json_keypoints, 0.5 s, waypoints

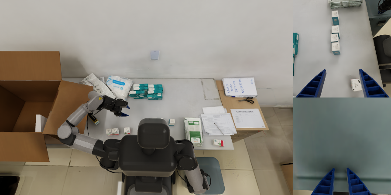R -95 -437 -197, 10 -18 -98, -99 -4 -9, 19. L 311 156 385, -3 -67 -74, -100 6 -1, 55. Camera -138 -5 1429, 48 1 -88, 1 -100 -1
{"right": {"points": [-106.6, -416.3, -79.3, -75.0, -436.5, -194.9, -114.1, -438.2, -198.6]}, "left": {"points": [314.9, 236.4, 474.7, 273.3, 158.6, 385.1, 348.5, 154.2, 385.7]}}

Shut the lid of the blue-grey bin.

{"right": {"points": [-107.6, -416.2, -82.0, -74.9, -436.7, -197.4, -115.0, -438.2, -201.4]}, "left": {"points": [315.6, 236.7, 474.4, 273.1, 158.8, 385.2, 348.8, 154.1, 385.5]}}
